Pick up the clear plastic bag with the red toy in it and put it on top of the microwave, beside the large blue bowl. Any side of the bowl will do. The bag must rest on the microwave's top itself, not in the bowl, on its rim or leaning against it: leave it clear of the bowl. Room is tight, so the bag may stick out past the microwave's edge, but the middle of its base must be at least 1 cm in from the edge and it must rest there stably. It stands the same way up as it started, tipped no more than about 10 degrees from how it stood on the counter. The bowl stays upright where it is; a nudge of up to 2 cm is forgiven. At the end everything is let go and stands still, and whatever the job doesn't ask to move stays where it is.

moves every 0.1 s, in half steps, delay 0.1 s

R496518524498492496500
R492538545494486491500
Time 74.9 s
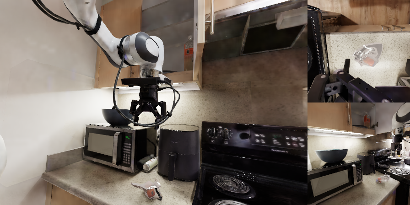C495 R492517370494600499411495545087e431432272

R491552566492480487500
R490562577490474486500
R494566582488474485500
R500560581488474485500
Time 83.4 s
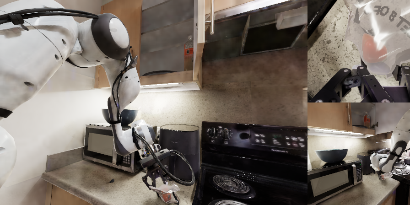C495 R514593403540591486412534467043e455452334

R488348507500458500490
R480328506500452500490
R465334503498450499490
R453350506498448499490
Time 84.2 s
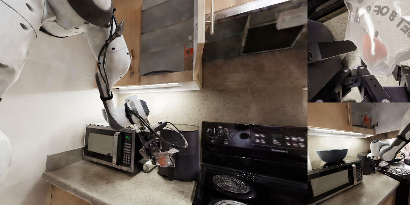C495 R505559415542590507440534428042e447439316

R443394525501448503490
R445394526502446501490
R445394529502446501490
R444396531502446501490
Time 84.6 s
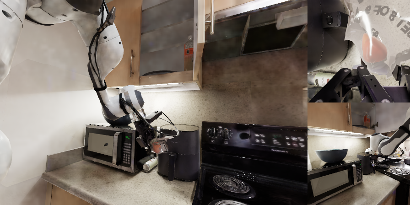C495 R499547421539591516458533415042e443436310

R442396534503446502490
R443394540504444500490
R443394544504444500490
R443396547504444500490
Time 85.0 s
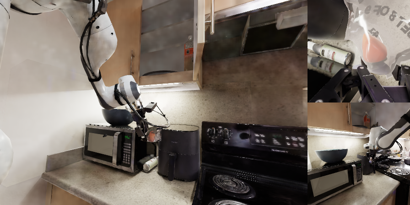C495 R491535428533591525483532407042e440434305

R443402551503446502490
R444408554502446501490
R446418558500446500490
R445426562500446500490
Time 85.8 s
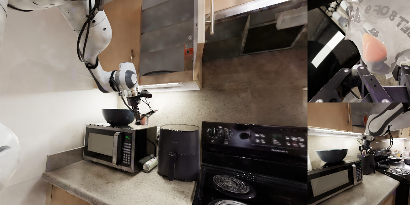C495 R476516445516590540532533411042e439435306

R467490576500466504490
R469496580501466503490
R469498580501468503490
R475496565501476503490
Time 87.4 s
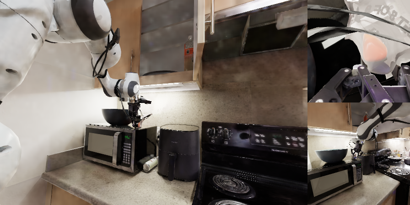C495 R468523465504591542557532424041e443442324

R491494506
R491494506
R491494506
R491494506
R494494506
R495496504
R499496502
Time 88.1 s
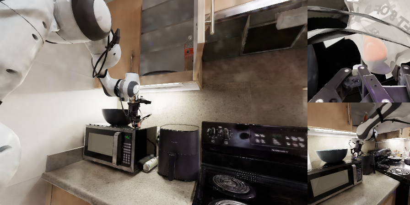C495 R467523466502591542557534425041e443442324

hold
R503496499
R503496499
R503496499
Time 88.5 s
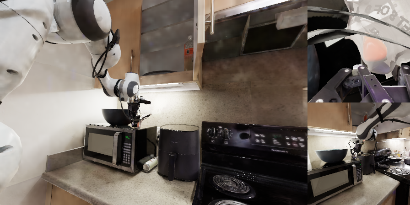C495 R467523466502591542557534425041e443443324

R503496499
R503496499
hold
hold
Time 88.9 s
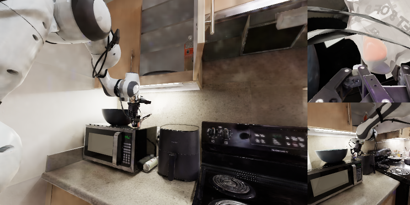C495 R467522466502590543557534425041e443443324

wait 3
R499500497498500499529
R499500497500500500529
R499500497498500499529
R499500497498500499521
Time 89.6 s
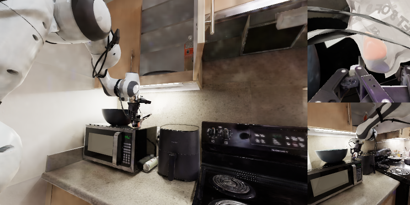C495 R467522466502590543557534425057e443443324

R500496496498500499512
R502492494
R501470484
R501448472
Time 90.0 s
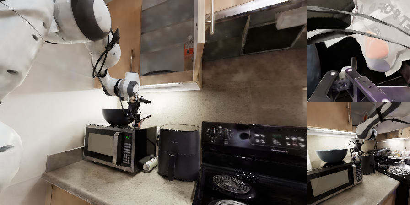C495 R467522466502591542557534425069e443442324

R499418457
R499396442
R499384435
R498382430
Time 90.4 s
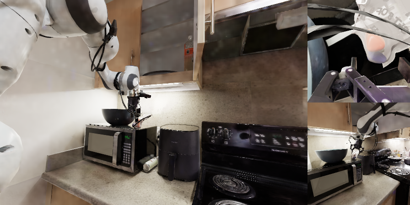C495 R467509462503591542558533425069e442440319

R500420445
R501458462
R500500500500500500500
hold
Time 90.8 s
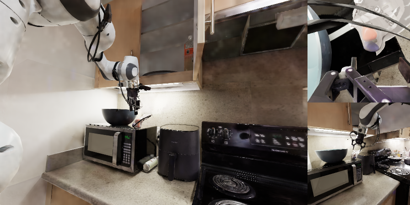C495 R466502457503591540558532425069e440437314

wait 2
R492502483
R483504467
R482504465
R479504455
R479502451
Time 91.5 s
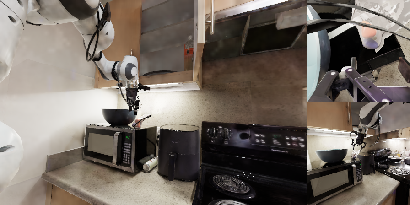C495 R465502456502592540558531425069e440437312

R479502451
R481502452
R482502458
R483504463
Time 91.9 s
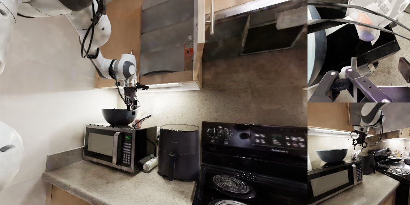C495 R463502450502592539559530425069e438435308

R484504466
R485504469
R485504471
R489504476
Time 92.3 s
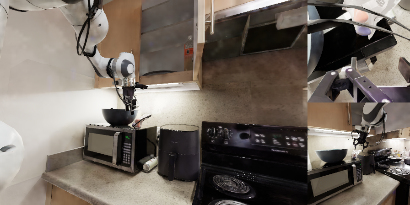C495 R462502447502592539559530425069e437434305

R490504482
R493504486
R493504488
R492502490
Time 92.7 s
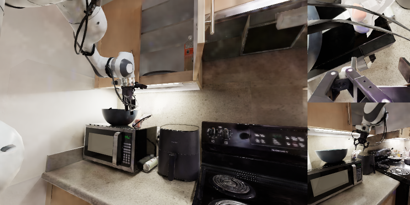C495 R461502446502592539559530425069e437434303

R494502491
R494502491
R495502492
R498500496
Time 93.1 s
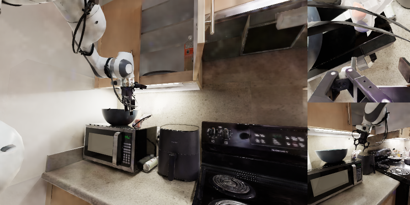C495 R460503445502591540559531425069e436433302

hold
hold
hold
R503500502
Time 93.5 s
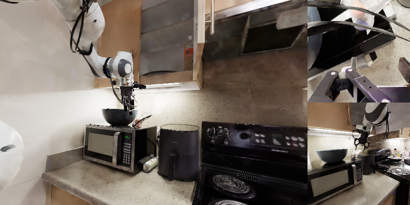C495 R460502445502591541558532425069e436433301

hold
hold
hold
hold
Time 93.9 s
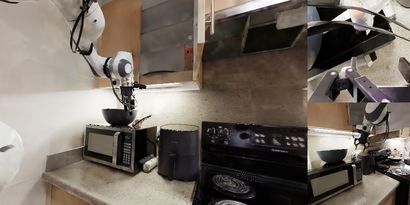C495 R460502445503591541558532425069e436433301

hold
hold
hold
hold
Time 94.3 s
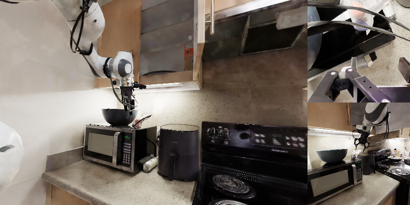C495 R460502445503591541558532425069e436433301

hold
hold
hold
hold
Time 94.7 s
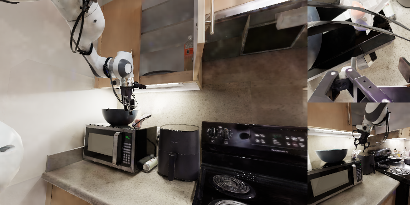C495 R460502445503591541558532425069e436433301

hold
hold
hold
hold
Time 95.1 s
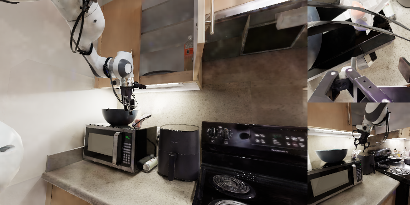C495 R460502445503591541558532425069e436433301

done
